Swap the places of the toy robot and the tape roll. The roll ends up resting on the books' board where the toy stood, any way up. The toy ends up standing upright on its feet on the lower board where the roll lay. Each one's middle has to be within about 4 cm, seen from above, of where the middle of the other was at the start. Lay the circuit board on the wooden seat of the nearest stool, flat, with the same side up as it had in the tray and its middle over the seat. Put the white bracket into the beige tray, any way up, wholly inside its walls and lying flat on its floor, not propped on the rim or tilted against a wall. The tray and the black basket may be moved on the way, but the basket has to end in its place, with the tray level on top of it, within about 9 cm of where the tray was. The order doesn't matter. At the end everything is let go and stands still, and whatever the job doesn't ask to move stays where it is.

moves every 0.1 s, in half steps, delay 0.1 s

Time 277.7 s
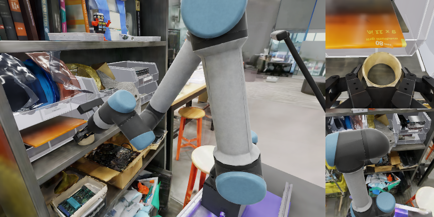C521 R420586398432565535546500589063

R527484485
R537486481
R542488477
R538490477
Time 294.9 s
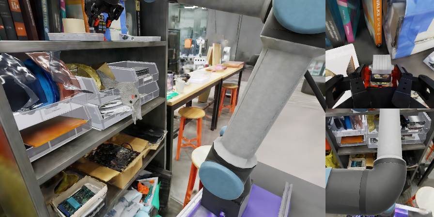C521 R438482431448570549569500573054

R526490474
R532488468
R532490468
R534492468
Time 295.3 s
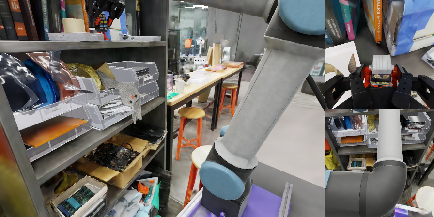C521 R441481429448570549569500573054

R532492468
R532494469
R531494471
R529494473
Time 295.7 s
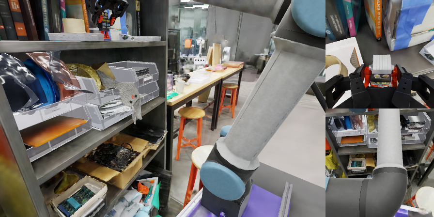C521 R445481425448570549569500573054

R526494474
R523494477
R524488476
R526482474
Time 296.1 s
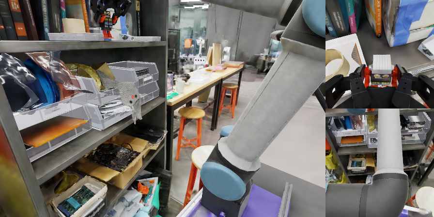C521 R448480423448570549569500573054

R529476473
R529472471
R526472474
R521478479
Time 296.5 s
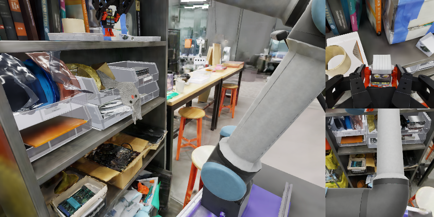C521 R451478420448570549569500573054

R515482485
R509488490
R506490493
R504492495
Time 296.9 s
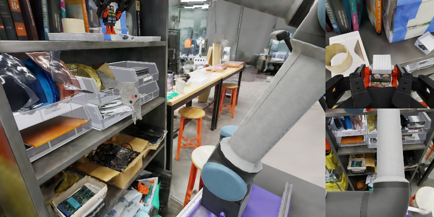C521 R452477419448570549569500573054

R503492497
R503492497
R503494497
R502496499
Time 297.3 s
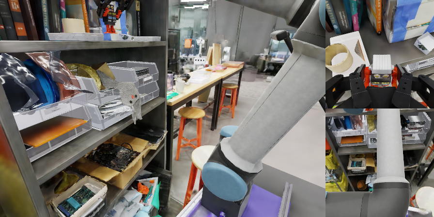C521 R452476418448570549569500573054

hold
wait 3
R503510490502498501490
R513532460501494502490
R529562419503490503490
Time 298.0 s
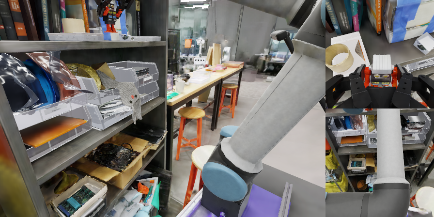C521 R453476417448570549568500573054

R550600375505484505490
R571634344507480506490
R588658330506478508490
R597668334506478508490
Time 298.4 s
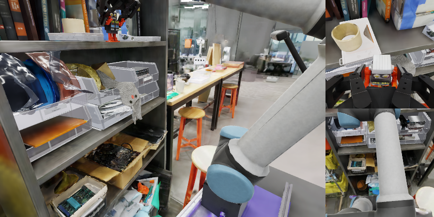C521 R459488402443567547563500577054

R593660356506480508490
R577632391505484505490
R553592430503488503490
R532558459501492502490
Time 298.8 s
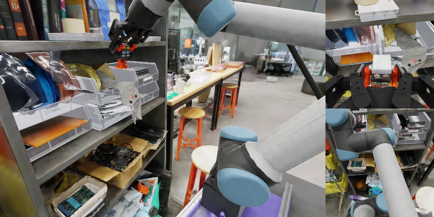C521 R469505386437565544557500582054

R516532480
R507518490
R504510495
R501506496
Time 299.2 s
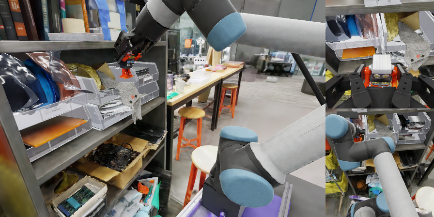C521 R472509383436564543555500583054

R501504498
hold
hold
R491508502
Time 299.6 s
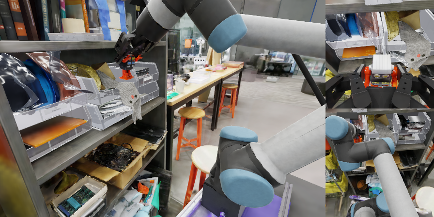C521 R472509383436564542555500583054

R467526507
R434558514499498498490
R398596521497496495490
R371638528498494493490
R356676530498490493490
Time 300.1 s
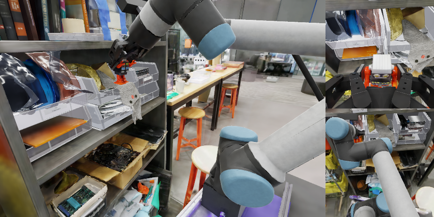C521 R463517384436565541554500584054

R356706532496490493490
R391668525497492495490
R404680523497492495490
R420686517497492495490
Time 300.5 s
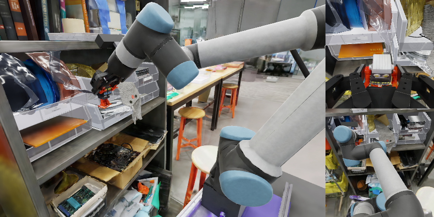C521 R447539387436567538550500586054

R432694514497492495490
R447690510495492495490
R462668508497492495490
R477628506497494497490
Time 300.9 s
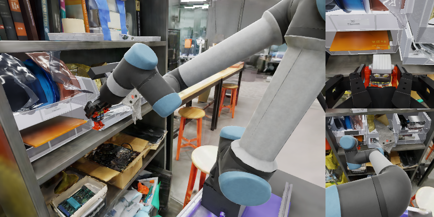C521 R439561389436569534547500588054

R488586505
R495550505
R497528503
R499514504
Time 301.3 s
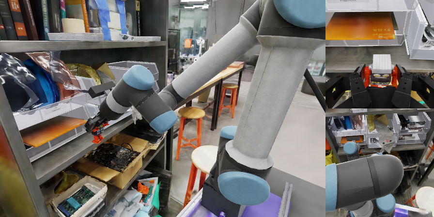C521 R438571389436569533545500589054

R499508504
R499504504
R499502504
hold
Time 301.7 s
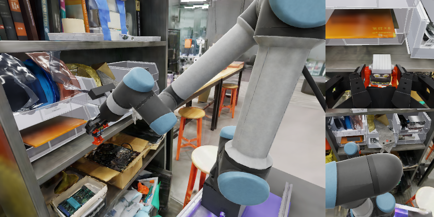C521 R438572389436569532545500589054

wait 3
R488502505
R478504510
R469506514
R462508518
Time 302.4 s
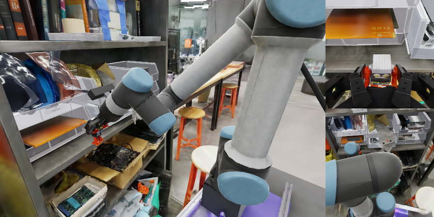C521 R436573390436570533546500589054

R460508518
R457508519
R457508519
R455508520
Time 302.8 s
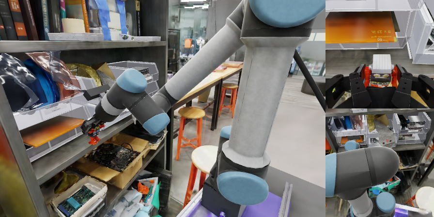C521 R431574392436570533546500589054

R455508520
R455508520
R460512518
R467516515
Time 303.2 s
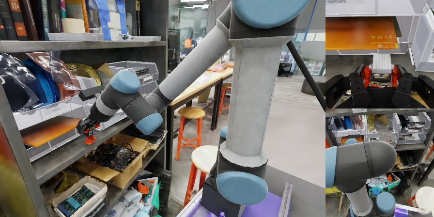C521 R426575395436570533546500589054

R471516513
R478516510
R483512508
R488510505
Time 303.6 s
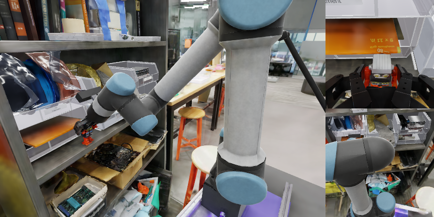C521 R423577396436570533546500589054

R491506504500500500522
R493504502500500500522
R496502501500500500522
R496500501500500500522
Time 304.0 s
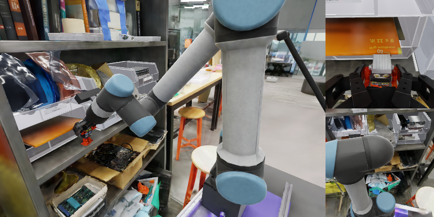C521 R422578397436570533546500589054

R498500499500500500522
R498500499500500500508
R510498494
R520496489
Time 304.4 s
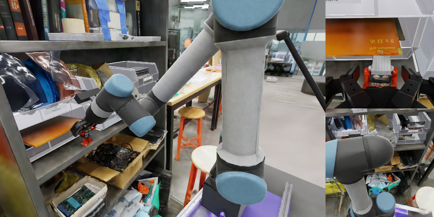C521 R422578397436570533546500589076

R532494484
R540494478
R544492477
R535494479
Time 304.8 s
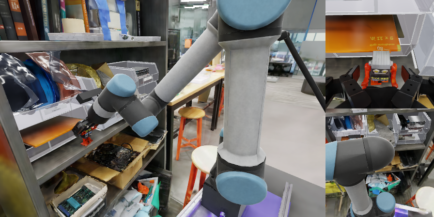C521 R425578395436570533546500589076

R535488481
R535484481
R537478481
R537474479
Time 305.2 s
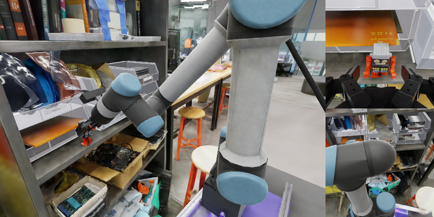C521 R429576393436570533546500589076

R532476482
R535476481
R535476481
R537474479
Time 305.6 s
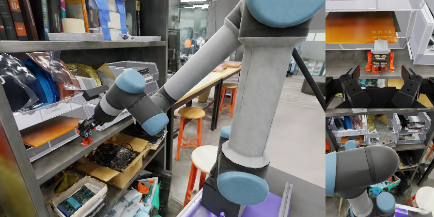C521 R433573391436570533546500589076

R537472479
R532476482
R525484486
R517490490
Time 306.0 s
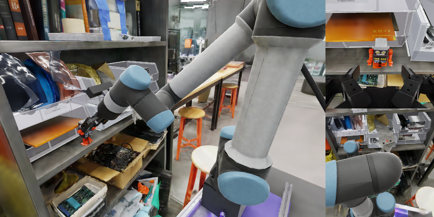C521 R436570389436570533546500589076

R512494493
R507498496
R505498495
R505500497
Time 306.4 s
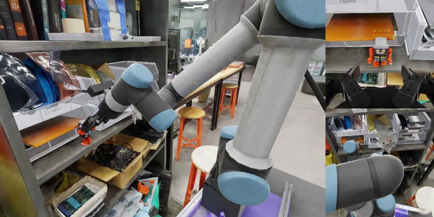C521 R437570389436570533546500589076

R503500497
hold
hold
hold
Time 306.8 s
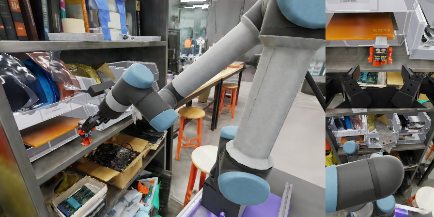C521 R438570388436570533546500589076

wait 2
R504524485
R517574449
R536620417
R545630407
R540604426
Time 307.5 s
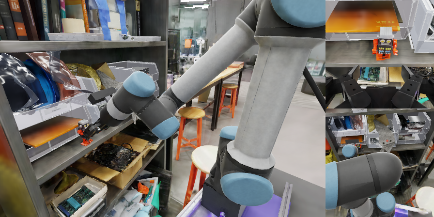C521 R440579382436570533546500589076

R529568450
R516538473
R508520488
R504510495
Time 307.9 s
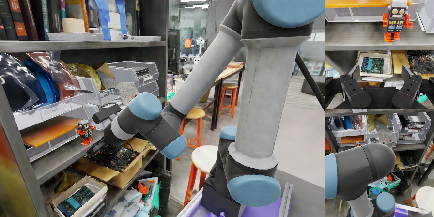C521 R444587376436570533546500589076

R501506498
hold
hold
hold
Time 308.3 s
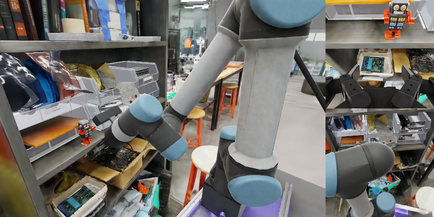C521 R444587376436570533546500589076

R495504503
R479518507
R459542511498500501500
R439572518
R420606525495500503500
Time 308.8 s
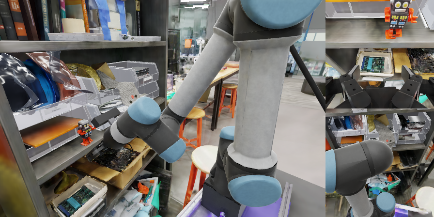C521 R441591376436570532546501589076

R410638531495500503500
R409666534493500504500
R419688535493500504500
R434702533495500505500
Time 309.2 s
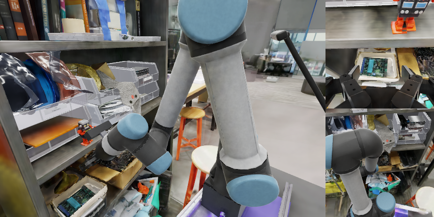C521 R431608380436570531546503589076

R452702530495500505500
R470690525495500505500
R486664521
R494624515
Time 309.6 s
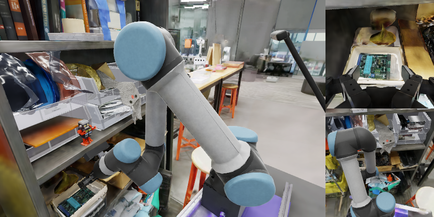C521 R425632383434570529546506589076

R499582510
R498546506
R499524504
R497510503
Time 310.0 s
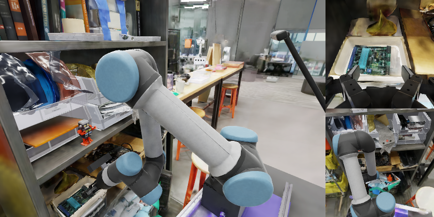C521 R426641384434570529546507589076

R497504503
R497500503
R497500503
hold
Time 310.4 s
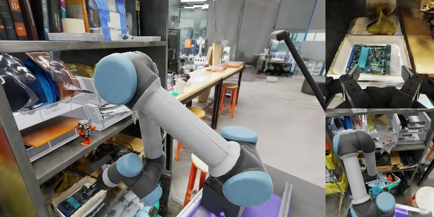C521 R425642384434570529546507589076

hold
hold
hold
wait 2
R493504509496500501460
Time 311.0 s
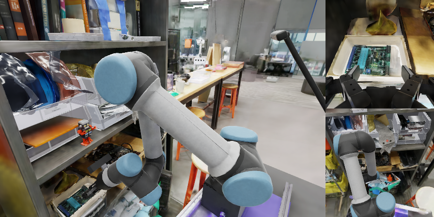C521 R425642384434569529546507589076

R489510518492500500460
R482514526489498501460
R479518531487498501490
R478520533485498502460
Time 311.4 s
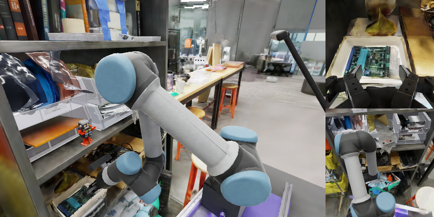C521 R424643386433570526545510589054

R478522535485498502460
R481520532485500500461
R479520531485500500464
R478522533485500502469
